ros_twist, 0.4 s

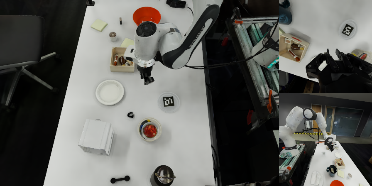R 603 72 125, 0 1 -100, -39 92 1, 34. Camera 659 591 1012, -3 -45 -89, -100 6 0

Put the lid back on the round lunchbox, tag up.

twist: {linear: {x: -0.121, y: 0.207, z: -0.014}, angular: {x: -0.01, y: -0.01, z: -0.76}}
gripper: {position: 0.034}
